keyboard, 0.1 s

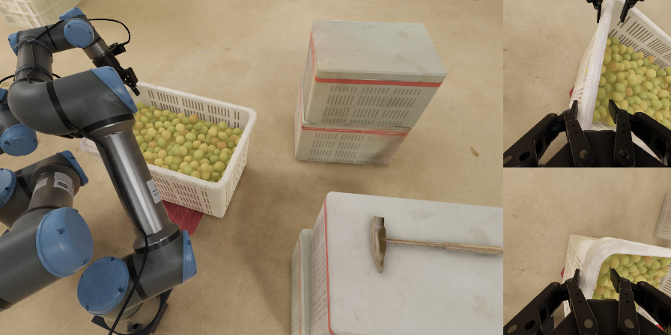R -464 795 898, 38 90 -20, 91 -40 -7, 56. L -539 785 685, 39 85 36, 92 -39 -7, 56. Camera 1073, 0 82 57, 100 0 0

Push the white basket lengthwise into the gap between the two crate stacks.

L> d2 f1
